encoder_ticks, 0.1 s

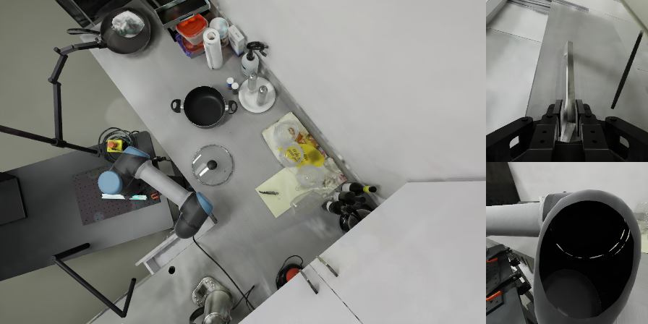R joints -253 -1 103 -66 -196 -70, -2 -352 -267, -85 -49 -17, 0 32 -95, 13. Camera 490 -398 1473, 7 7 -100, 79 -61 1
-833,2040,3222,1299,-184,1248,13

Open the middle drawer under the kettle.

-827,2044,3226,1305,-181,1258,0
